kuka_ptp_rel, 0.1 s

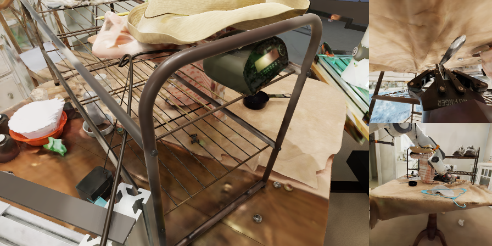R joints 12 56 -2 -79 109 170 -116, 825 115 48, 70 29 -66, -38 93 1, 8. Camera 661 892 496, 4 -76 -64, -100 -6 0

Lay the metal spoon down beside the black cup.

PTP_REL {A1 -0.03, A2 0.03, A3 0.03, A4 0.03, A5 -0.11, A6 0.01, A7 0.08}
GRIP(0.3)
